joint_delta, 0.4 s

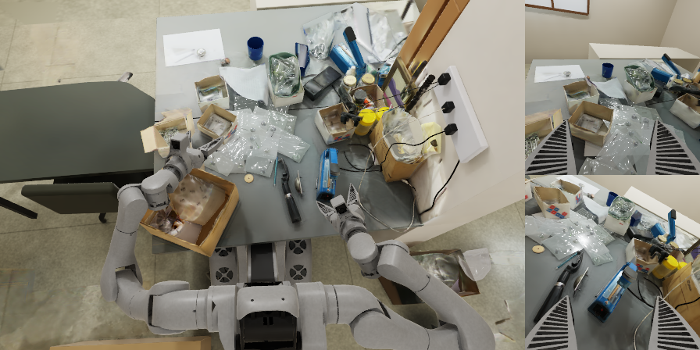R joints -139 -61 65 -168 114 -64 -55, 359 -260 252, 75 3 -66, 34 -87 35, 119. L joints 78 43 -13 -133 -97 67 40, 586 195 291, 81 -33 -49, -29 -95 15, 119. Camera -12 19 1357, 38 -2 -92, -3 -100 1

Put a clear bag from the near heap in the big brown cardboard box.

L343403725729631422403500
